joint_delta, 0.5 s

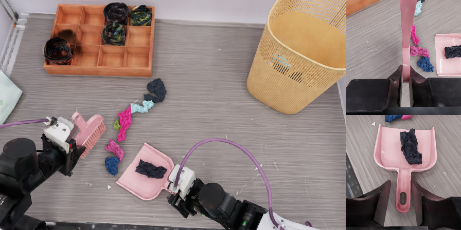R joints 61 67 11 26 0 -1, 140 -41 47, 40 77 -50, 89 -46 0, 44. L joints -15 35 20 -16 12 6, 230 209 118, 76 -42 -50, -48 -88 2, 10. Camera 4 -33 863, 40 1 -92, 5 -100 2

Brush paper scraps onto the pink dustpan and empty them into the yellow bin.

R500500500500500500499 L527513500520527522490
